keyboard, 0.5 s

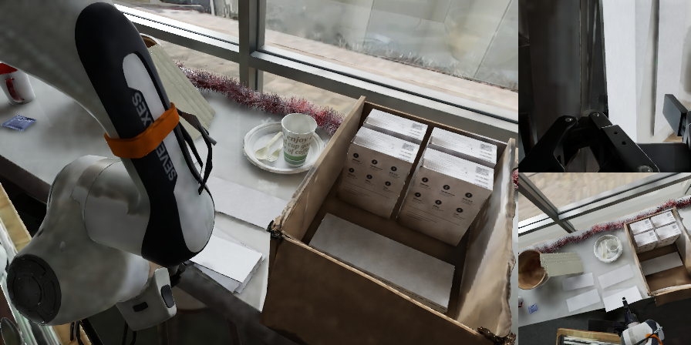R -108 547 391, 28 70 66, 34 -71 61, 58. Camera 603, 2 68 74, 100 -2 0

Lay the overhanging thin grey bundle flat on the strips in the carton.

> d3 r6 w4
